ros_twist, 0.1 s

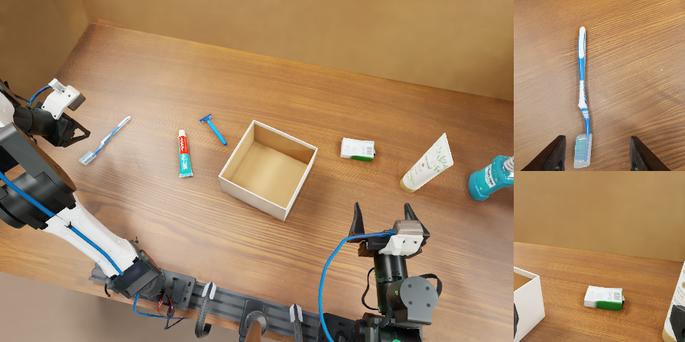R 242 -207 195, 98 20 -2, 20 -98 5, 97. L 293 525 130, 46 -19 -87, -35 -94 2, 42. Camera -19 -14 832, 40 11 -91, 25 -97 0

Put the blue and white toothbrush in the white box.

right_twist: {linear: {x: 0.000, y: 0.000, z: 0.000}, angular: {x: 0.00, y: 0.00, z: 0.00}}
right_gripper: {position: 0.097}
left_twist: {linear: {x: 0.001, y: 0.029, z: -0.002}, angular: {x: 0.02, y: 0.07, z: -0.03}}
left_gripper: {position: 0.042}
